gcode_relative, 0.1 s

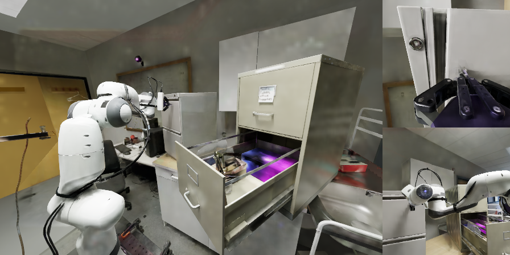R 749 265 588, 97 -16 -16, -15 5 -99, 0. Camera -86 -495 639, 81 54 -24, 54 -84 -5

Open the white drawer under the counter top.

G91 G1 X-9.1 Y0.9 Z-9.7 A0.0 B0.6 C-0.3 S15.0
